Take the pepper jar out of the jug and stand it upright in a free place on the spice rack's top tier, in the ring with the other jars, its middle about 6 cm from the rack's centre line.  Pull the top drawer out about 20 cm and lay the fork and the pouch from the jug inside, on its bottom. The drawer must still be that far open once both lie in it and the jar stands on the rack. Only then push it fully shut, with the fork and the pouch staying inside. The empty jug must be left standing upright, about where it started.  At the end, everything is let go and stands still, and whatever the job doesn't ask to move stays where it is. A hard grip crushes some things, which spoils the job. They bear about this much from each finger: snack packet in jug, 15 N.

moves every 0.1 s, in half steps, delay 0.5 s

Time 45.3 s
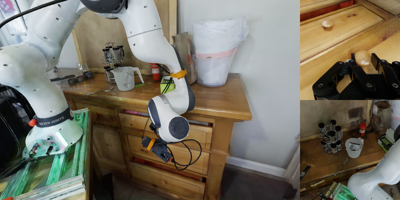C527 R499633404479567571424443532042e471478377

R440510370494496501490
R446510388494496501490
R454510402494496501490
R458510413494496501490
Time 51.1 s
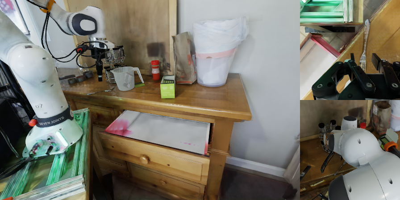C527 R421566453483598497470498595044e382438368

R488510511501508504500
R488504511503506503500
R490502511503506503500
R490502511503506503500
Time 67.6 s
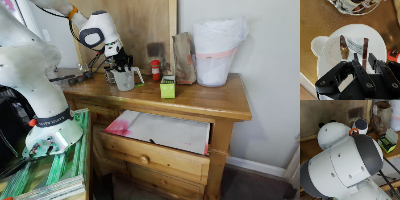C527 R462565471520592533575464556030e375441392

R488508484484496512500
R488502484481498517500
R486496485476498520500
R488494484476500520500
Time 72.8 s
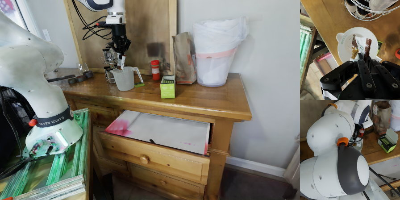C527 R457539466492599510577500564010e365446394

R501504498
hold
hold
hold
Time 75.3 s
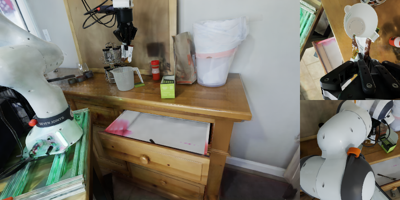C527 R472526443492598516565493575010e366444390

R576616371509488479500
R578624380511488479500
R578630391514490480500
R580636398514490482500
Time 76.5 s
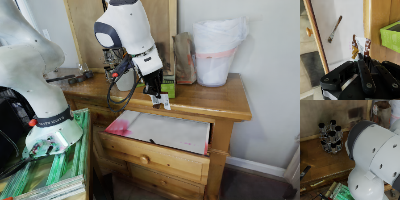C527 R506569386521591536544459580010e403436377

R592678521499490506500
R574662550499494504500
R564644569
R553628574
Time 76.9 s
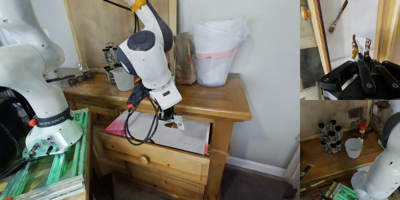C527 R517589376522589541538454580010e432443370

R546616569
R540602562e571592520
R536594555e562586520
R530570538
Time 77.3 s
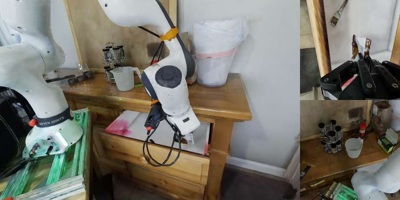C527 R528611377518589542536455582010e455458366

R522548522
R507532496498498500516
R496522474498500500516
R486520458498498500514
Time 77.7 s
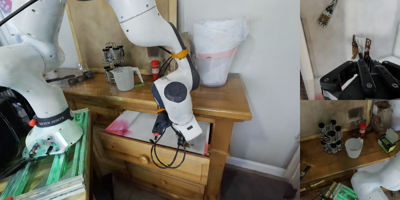C527 R532625387518589542535454582010e465470366

R478522450
R477484464
R479446482
R474400486
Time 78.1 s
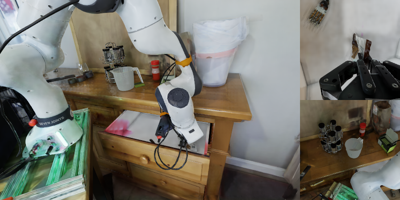C527 R535631389518589542535455582018e469475367

R467362473
R452346456
R441346444501500506500
R441390467502500508500
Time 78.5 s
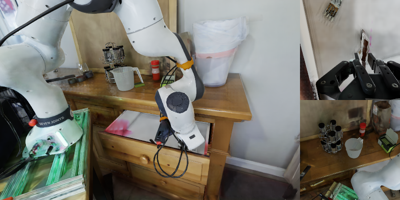C527 R534632382519590540535456582027e468474365

R446436490502500510500
R455476511502500510500
R465500517502498510500
R471506517500498510500
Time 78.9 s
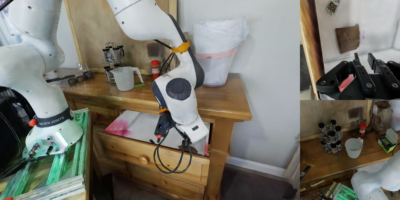C527 R535616375521589540533455583027e461464365

R477506516502498508500
R485502514501500506500
R492498508
R497496505
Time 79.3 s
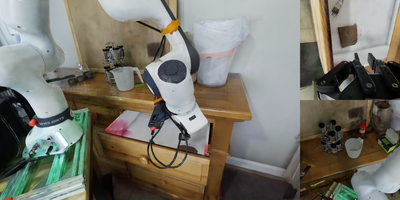C527 R531604371522589541534454582027e451455366

R500496502
R502496500
hold
hold
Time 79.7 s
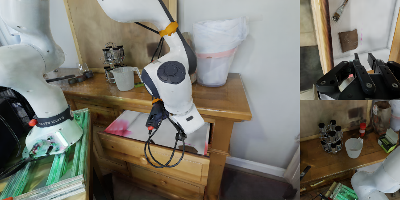C527 R528605372518589541535455582027e451454366

hold
hold
hold
R487498470504500499473
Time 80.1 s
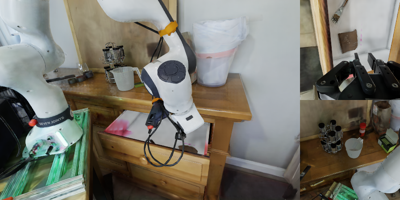C527 R528605373518589541535455582027e451454366

R473494439506500499473
R454498396510500498477
R440500362513498495487
R431520350515496494500
R427538351517496492500
R434576378519496491500
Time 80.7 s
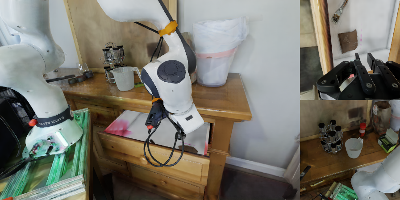C527 R527605372518589542536455582019e450454365

R442610405519496491500
R469640458521494487500
R498658500526496481500
R526634539524496480500
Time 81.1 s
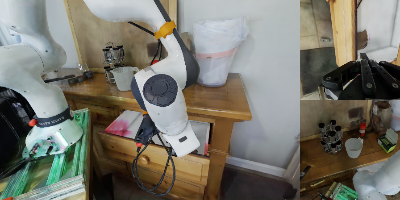C527 R519605353519586547537449578001e448454357

R546606561522496480500
R557568564513498485500
R562538561507500488500
R561522555502500489500
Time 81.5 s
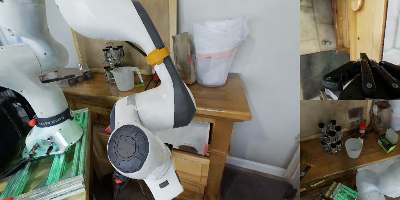C527 R506615341521580556535440572001e450460345

R554516553498502490500
R556520569494502493500
R561520592495502495500
R566522618495500495500
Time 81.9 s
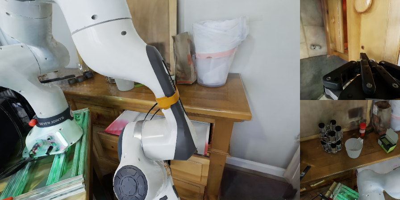C527 R508629351524572565530431565001e458472338

R569522633
R571522639
R571522639
R565522626
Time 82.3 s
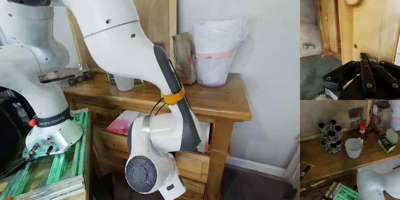C527 R514628359526570566529429564000e460474341

R561524615
R551524591
R544526570
R538526557
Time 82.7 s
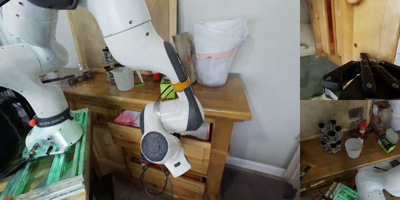C527 R522628377526571565528430565000e463474347

R536526549
R536526547498506500500
R536526549498506500500
R532526540498506500500
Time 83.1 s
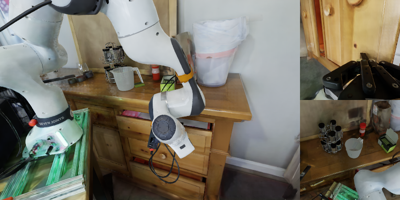C527 R528628393526571566526429566001e467476354

R527526528498506500500
R523526517498506500500
R519526510498506500500
R504516485
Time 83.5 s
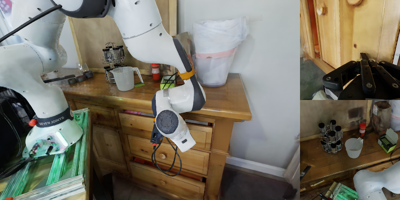C527 R531628399526570566526429566001e468477356

R493502461
R483486436498504500540
R471472412498504500540
R458454403500500500540
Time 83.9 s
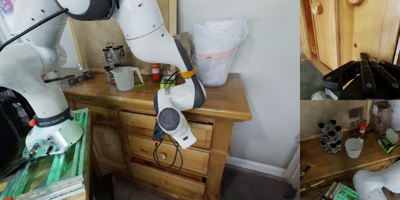C527 R533628403526570566526429565000e469478357

R450438405500500500531
R448432414500498502522
R449430424500498502512
R458446453
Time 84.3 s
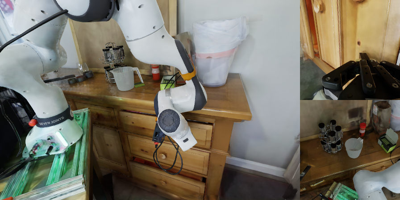C527 R533629399527571565528430565008e469478356

R465464475
R471482492
R477492497
R479496499
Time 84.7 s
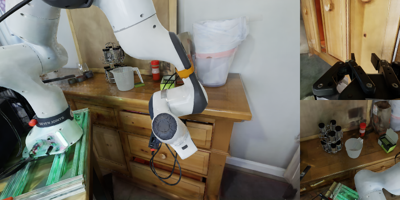C527 R530623385528571565528430565043e464472352

R483496496
R486494495
R492494494
R497494497
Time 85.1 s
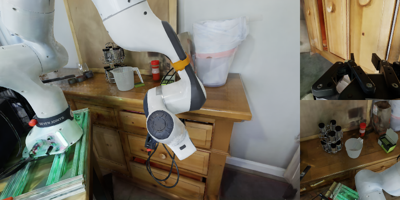C527 R527618381528571565527429565045e460467351

hold
hold
hold
hold
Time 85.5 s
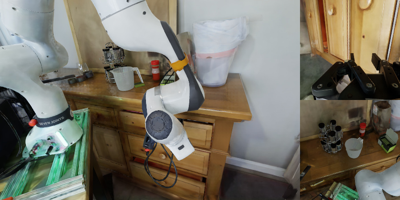C527 R525618381527571565528430565045e460467351

hold
hold
hold
hold
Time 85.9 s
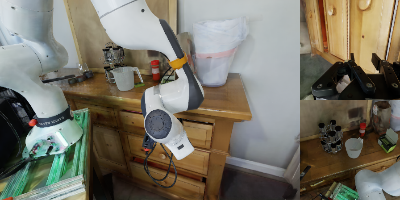C527 R525617381527571565528430565045e459466352

hold
hold
hold
hold
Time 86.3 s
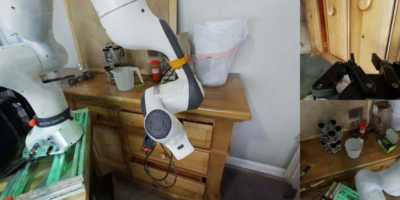C527 R525617381527571565528430565045e459466352

hold
hold
hold
hold
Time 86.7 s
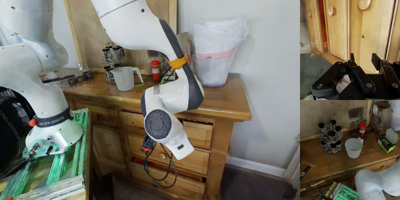C527 R525617381527571565528430565045e459466352

hold
hold
hold
hold
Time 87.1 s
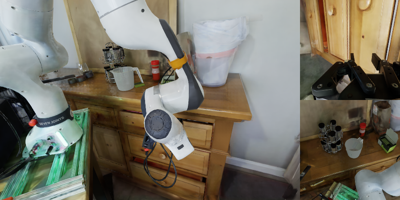C527 R525617381527571565528430565045e459466352

done
